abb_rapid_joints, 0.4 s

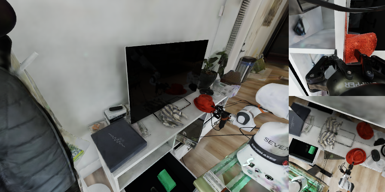R joints -102 93 41 -91 72 136 -80, 478 -433 504, 99 5 -10, 10 0 100, 56. Camera -28 632 1222, 75 -41 -52, -47 -88 2
MoveAbsJ [-101.8,92.6,41.3,-91.4,71.7,135.7,-80.3], vmax, fine, tool0;
g_MoveTo 55.6;

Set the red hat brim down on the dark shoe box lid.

MoveAbsJ [-100.0,91.2,39.0,-90.5,72.6,133.5,-79.8], vmax, fine, tool0;
g_MoveTo 3.7;
